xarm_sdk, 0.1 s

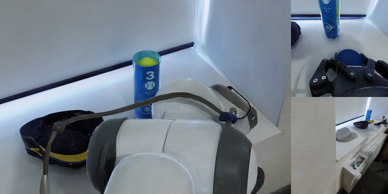R 710 -399 10, 89 1 -46, 1 -100 0, 78. Camera -123 -2 919, 73 -24 -64, -32 -95 0
arm.set_servo_cartesian([710.3, -399.4, 10.4, -179.8, -62.4, 0.5])
arm.set_gripper_position(753)

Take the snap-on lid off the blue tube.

arm.set_servo_cartesian([708.3, -398.5, 10.6, -179.7, -61.7, 0.0])
arm.set_gripper_position(850)
